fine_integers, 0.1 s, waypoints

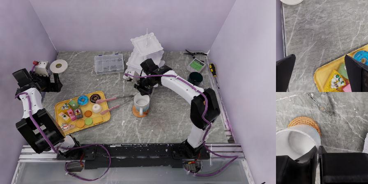R 304 -44 121, 11 51 -85, 98 -20 0, 6. L 342 454 160, 80 -9 -59, -11 -99 1, 90. Camera -183 4 944, 52 -3 -86, -1 -100 2
30376,-4387,12148,-21205,-17276,-5989,630,34171,45399,15985,27435,-1425,13999,8970

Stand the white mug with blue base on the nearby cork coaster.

29986,-3582,8948,-20319,-17478,-6291,0,34152,45379,16038,27435,-1396,14017,8969
